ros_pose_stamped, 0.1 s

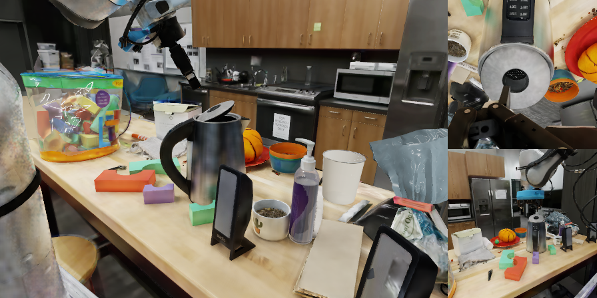R 471 69 287, 32 -33 -89, 72 69 0, 88. Camera -92 -405 375, 78 54 -33, 57 -82 -1
pose: {position: {x: 0.4715, y: 0.0686, z: 0.2866}, orientation: {x: 0.382, y: 0.894, z: -0.091, w: 0.217}}
gripper: {position: 0.0880}

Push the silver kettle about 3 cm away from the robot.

pose: {position: {x: 0.4619, y: 0.0684, z: 0.2827}, orientation: {x: 0.377, y: 0.901, z: -0.084, w: 0.200}}
